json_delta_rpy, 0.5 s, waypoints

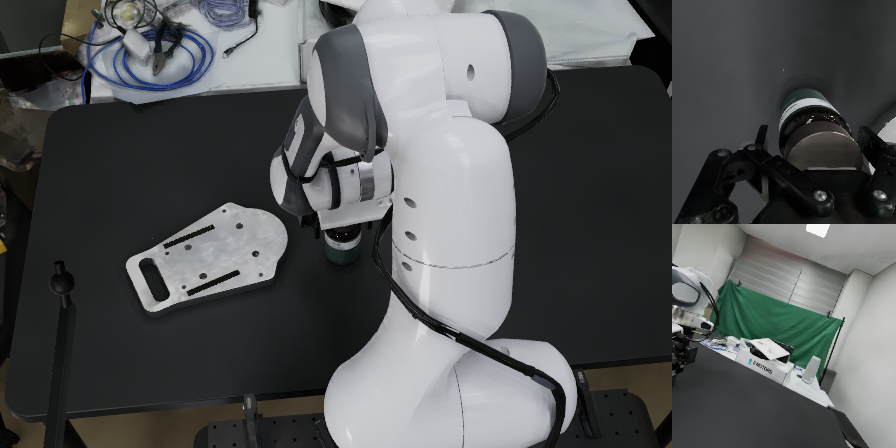R 484 61 69, 1 1 -100, -15 99 0, 88. Camera -329 148 1179, 60 -6 -80, -9 -100 0

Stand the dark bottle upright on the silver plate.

{"arm": {"position": {"x": -1.7, "y": -0.3, "z": 2.8}, "grip": 0.99}}
